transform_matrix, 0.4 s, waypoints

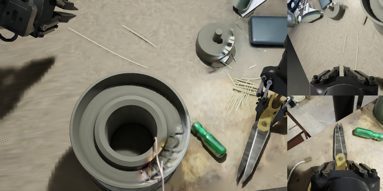R 283 -300 19, -44 33 -84, 66 75 -6, 30. L 540 16 173, 28 -47 -84, -65 55 -53, 12. Camera 132 -2 871, 30 -8 -95, -27 -96 0
right matrix: -0.606 0.663 -0.440 0.283 0.580 0.747 0.326 -0.300 0.545 -0.057 -0.837 0.019; gripper: 0.030
left matrix: -0.707 -0.648 0.285 0.540 -0.692 0.548 -0.470 0.016 0.148 -0.529 -0.836 0.173; gripper: 0.012

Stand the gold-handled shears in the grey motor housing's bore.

right matrix: -0.851 0.498 -0.167 0.356 0.473 0.865 0.170 -0.253 0.229 0.066 -0.971 0.115; gripper: 0.000
left matrix: -0.706 -0.648 0.284 0.540 -0.692 0.548 -0.469 0.016 0.148 -0.528 -0.836 0.173
